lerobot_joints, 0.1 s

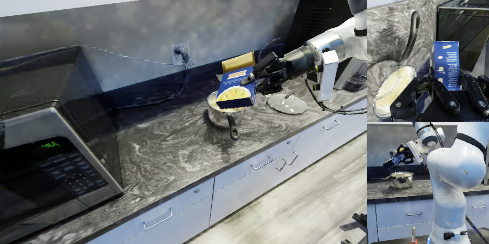R joints 95 -35 -90 -131 49 154 -28, 613 118 227, 42 77 -47, 7 49 87, 45. Camera 325 463 469, 69 -29 -66, -45 -89 -8
{"j1.pos": 95.2, "j2.pos": -34.8, "j3.pos": -90.5, "j4.pos": -130.9, "j5.pos": 48.6, "j6.pos": 154.3, "j7.pos": -28.3, "grip.pos": 51}

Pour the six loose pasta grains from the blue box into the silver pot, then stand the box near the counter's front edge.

{"j1.pos": 101.5, "j2.pos": -32.1, "j3.pos": -97.3, "j4.pos": -126.4, "j5.pos": 49.5, "j6.pos": 148.4, "j7.pos": -13.5, "grip.pos": 7}
